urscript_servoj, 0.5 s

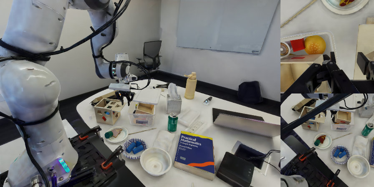R joints 9 30 11 -130 -18 158 6, 486 197 165, -1 -2 -100, -48 88 -2, 42. Camera -16 -470 649, 63 65 -44, 71 -70 -2
servoj([0.1555, 0.5165, 0.1964, -2.2655, -0.3171, 2.7523, 0.1032])
rq_move(131)

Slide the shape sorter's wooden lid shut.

servoj([0.1002, 0.5552, 0.1955, -2.2514, -0.3111, 2.7881, 0.0346])
rq_move(133)
